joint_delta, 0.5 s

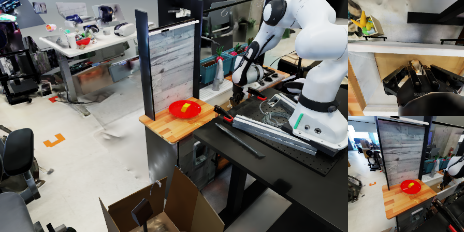R joints -35 74 7 -92 -24 166 -16, 530 -253 -75, 3 1 -100, -10 99 0, 27. Camera -324 948 832, 64 -52 -57, -64 -77 0

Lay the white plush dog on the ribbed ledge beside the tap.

R428369544413502462444473
